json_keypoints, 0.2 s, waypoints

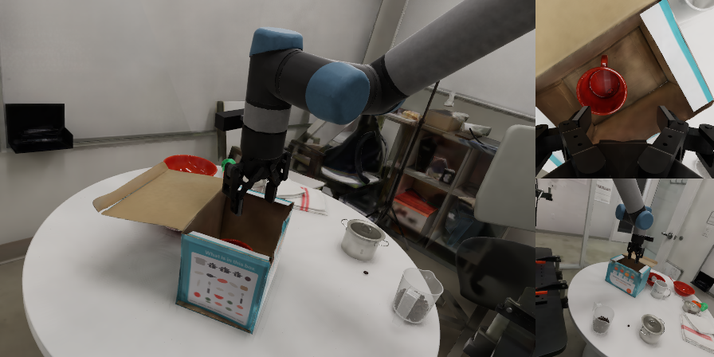R 621 63 190, 0 -11 -99, -3 -99 11, 74. Camera 237 520 506, 57 -71 -40, -70 -68 22
{"arm": {"points": [621.3, 76.3, 308.8, 622.5, 109.7, 184.4, 619.4, 16.7, 194.7]}}

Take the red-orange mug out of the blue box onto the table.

{"arm": {"points": [620.8, 72.7, 286.9, 621.1, 85.7, 164.7, 619.3, 33.5, 170.5]}}
